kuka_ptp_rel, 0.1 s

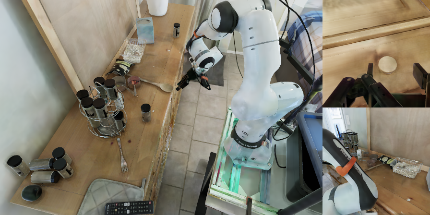R joints -52 42 0 -118 77 138 -124, 419 -362 134, 57 30 -77, -14 95 27, 63. Camera 169 579 1074, 24 -60 -77, -93 -37 0

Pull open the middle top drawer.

PTP_REL {A1 0.03, A2 0.59, A3 0.33, A4 0.44, A5 0.25, A6 0.33, A7 -0.12}
GRIP(63.4)
